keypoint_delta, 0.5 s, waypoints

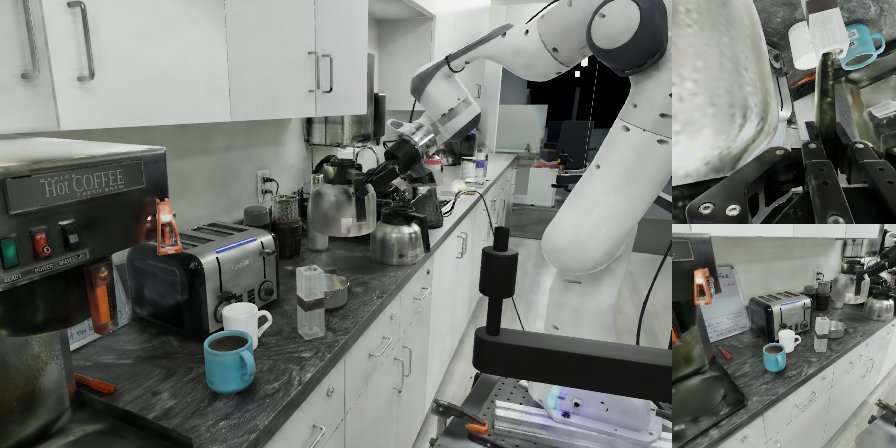R 56 200 1049, -72 56 -40, 37 -18 -91, 15. Camera 492, 0 25 97, 100 0 0

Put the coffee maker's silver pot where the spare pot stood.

R490594643489497557465503581
